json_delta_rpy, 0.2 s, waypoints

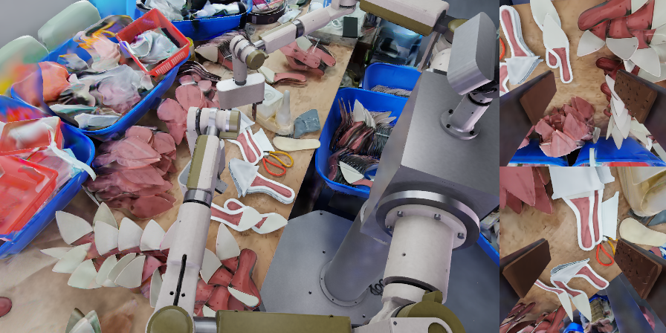R 536 -203 194, -1 -3 -100, -76 -65 3, 73. L 463 167 280, 0 0 -100, 5 100 0, 69. Camera 175 547 1073, 24 -53 -81, -91 -41 0

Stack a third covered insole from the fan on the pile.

{"right": {"position": {"x": -30.1, "y": 18.1, "z": -143.1}, "rotation": {"roll": -9.7, "pitch": 9.8, "yaw": 4.2}, "grip": 0.88}, "left": {"position": {"x": 0.8, "y": -0.5, "z": -0.1}, "rotation": {"roll": 0.0, "pitch": 0.0, "yaw": 0.7}}}
